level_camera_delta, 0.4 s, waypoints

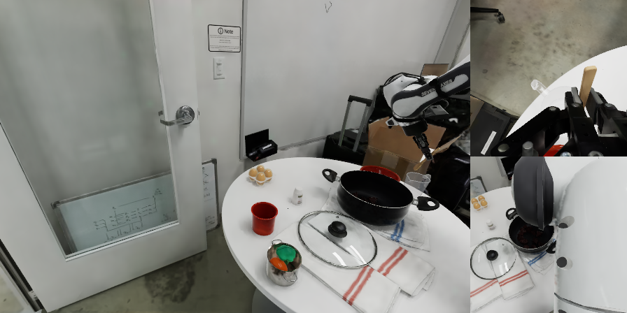R 776 407 806, 54 80 -28, -47 1 -88, 9. Camera 595, 1 46 89, 100 -2 0

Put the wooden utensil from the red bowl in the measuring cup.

R512510494498494500491
